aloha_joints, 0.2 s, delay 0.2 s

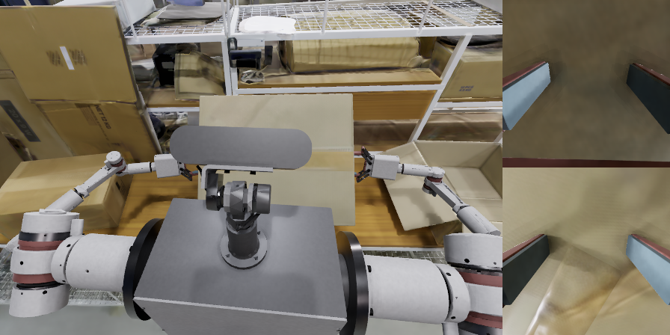R joints -59 38 51 -75 148 69 11, 623 -290 283, 18 98 -9, -34 -2 -94, 75. L joints 51 43 -47 -89 -137 47 -29, 586 232 288, 30 -95 -9, 34 2 94, 75. Torso joints 631. Base. Head 0 47. Camera -130 -41 981, 71 10 -70, 10 -99 -3
[0.887, 0.748, -0.821, -1.546, -2.399, 0.816, -0.510, 0.96, -1.028, 0.656, 0.886, -1.303, 2.579, 1.211, 0.192, 0.96, 0.631, 0.000, 0.000, 0.000, 0.000, 0.818]

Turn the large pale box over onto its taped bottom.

[0.903, 0.840, -0.904, -1.430, -2.408, 0.960, -0.232, 0.92, -1.012, 0.768, 0.975, -1.158, 2.524, 1.388, -0.029, 0.92, 0.631, 0.000, 0.000, 0.000, 0.000, 0.817]
